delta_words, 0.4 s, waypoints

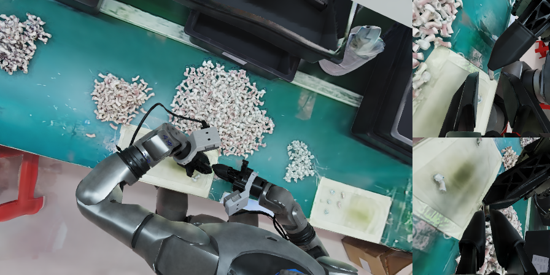R 164 668 -79, -78 52 35, -19 -73 66, 7. L 144 670 -74, 69 57 -45, 8 -68 -73, 23. Camera 735, 20 98 0, 98 -20 0

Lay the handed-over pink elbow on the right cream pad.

R right 51 up 2 near 7 tipnear 8 cw 11 tipleft 4 close 6 L left 23 up 8 away 4 tipnear 1 ccw 2 tipright 1 open 1
